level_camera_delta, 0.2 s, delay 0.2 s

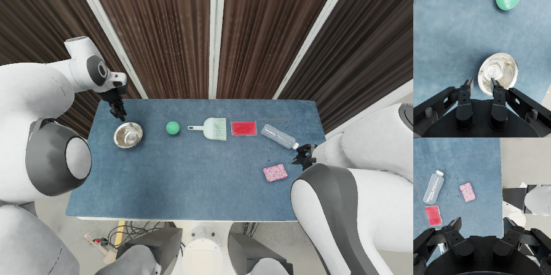R 256 501 82, 0 100 -2, -9 -2 -100, 85. L -391 698 403, 8 95 -30, 25 -31 -92, 36. Camera 800, 0 92 38, 100 1 0

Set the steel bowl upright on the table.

L499548484500500500499
